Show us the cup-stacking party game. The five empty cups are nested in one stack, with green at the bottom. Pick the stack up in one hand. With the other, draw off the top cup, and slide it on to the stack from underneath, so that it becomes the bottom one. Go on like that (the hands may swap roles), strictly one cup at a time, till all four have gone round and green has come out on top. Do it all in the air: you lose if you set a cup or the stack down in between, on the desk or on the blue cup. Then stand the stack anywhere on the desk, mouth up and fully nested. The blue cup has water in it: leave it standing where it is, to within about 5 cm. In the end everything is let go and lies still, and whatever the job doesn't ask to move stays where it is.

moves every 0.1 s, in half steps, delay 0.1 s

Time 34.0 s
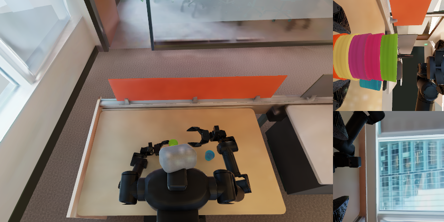C557 R526783379400499499499501600092e602785294 L511838379599502515515499401075e436794298

L503506497e493496509
L503502497e489498504
L502504495
L503502497
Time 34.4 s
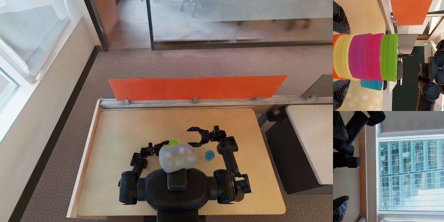C557 R526783379400499499499501600092e602785294 L511839379599502515515499401075e435793300

hold
hold
hold
L500500500500498500518
L499500498500498500518
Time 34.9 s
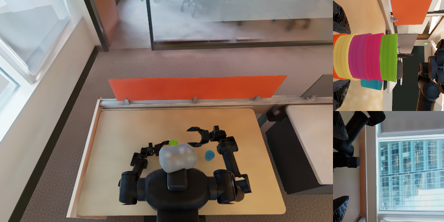C557 R526784379400499499499501600092e602785294 L512839379599502516516499401075e435793300

L499500496500500500516
L496502499500500500508
L480498497
L464496494e466494495
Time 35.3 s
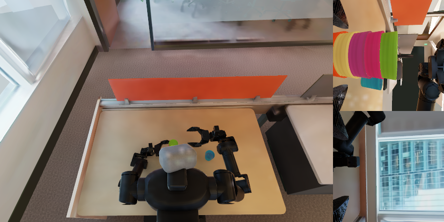C557 R526784379400499499499501600092e602785294 L511838379599501515515499401092e433793298

L430480489e441488479
L408468482
L409442484
L419426487
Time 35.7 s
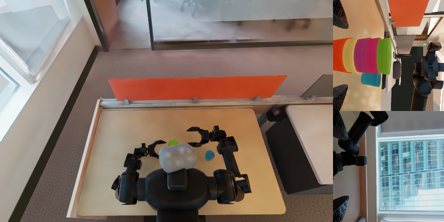C557 R526784379400499499499501600092e602785294 L494832377599501516516498401092e422790294

L449434489
L470452494
L490476495
L496492499
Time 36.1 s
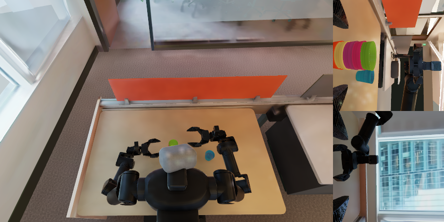C557 R526784379400499499499501600092e602785294 L487821375599502515515500401092e413787288

hold
hold
hold
hold
hold
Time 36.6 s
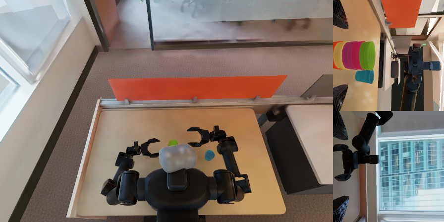C557 R526784379400499499499501600092e602785294 L487821375599502515515499401092e412786288

hold
hold
hold
hold
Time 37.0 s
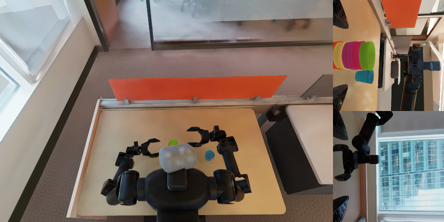C557 R526784379400499499499501600092e602785294 L487821375599502516516499401092e412786288

hold
hold
hold
hold
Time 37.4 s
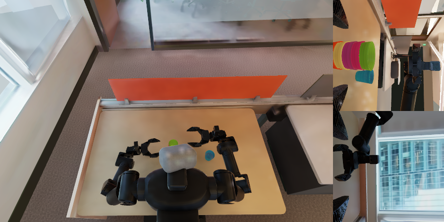C557 R526784379400499499499501600092e602785294 L487821375599502516516499401092e412786288

done
